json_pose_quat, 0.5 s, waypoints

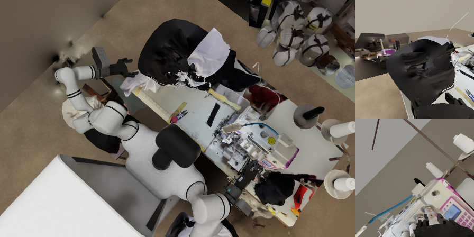R 266 -311 210, 100 0 0, 0 -71 -71, 28. L 234 420 229, 76 -32 -57, -38 -92 1, 64. Camera 3 -71 1375, 16 14 -98, 66 -75 0
{"right": {"position": [0.266, -0.311, 0.210], "rotation": [0.271, -0.654, 0.270, -0.652], "gripper": 0.028}, "left": {"position": [0.234, 0.420, 0.229], "rotation": [0.093, 0.870, -0.171, 0.453], "gripper": 0.064}}

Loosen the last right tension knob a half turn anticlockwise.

{"right": {"position": [0.290, -0.310, 0.210], "rotation": [0.270, -0.654, 0.270, -0.653], "gripper": 0.008}}
